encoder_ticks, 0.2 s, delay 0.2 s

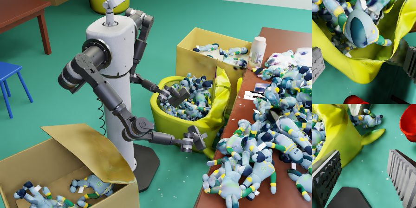R joints -42 80 15 -44 108 39 -32, 576 -29 472, 13 73 -67, 61 -59 -53, 46. L joints -76 -115 130 -94 72 104 -158, 379 298 494, 25 64 -73, 65 45 61, 80. Camera 824 -1538 1767, -28 78 -56, 94 34 0
1570,2963,2216,1542,3282,2497,1681,46,1189,742,3525,982,2864,3228,252,80

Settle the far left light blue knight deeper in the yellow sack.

1570,2963,2216,1542,3282,2497,1681,44,1222,737,3544,980,2894,3239,164,80
